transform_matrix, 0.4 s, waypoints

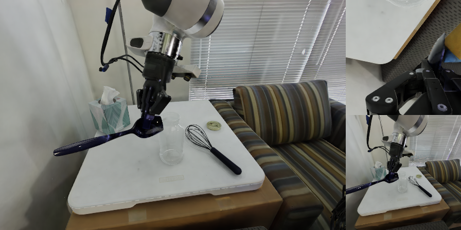R 637 293 200, -15 47 -87, -98 4 20, 9. Camera 315 476 434, 66 -57 -50, -66 -75 -2
matrix: -0.128 -0.980 -0.155 0.637 -0.881 0.040 0.472 0.293 -0.456 0.197 -0.868 0.200; gripper: 0.009

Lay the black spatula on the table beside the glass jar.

matrix: 0.441 -0.891 -0.105 0.662 -0.848 -0.453 0.274 0.297 -0.292 -0.032 -0.956 0.172; gripper: 0.000
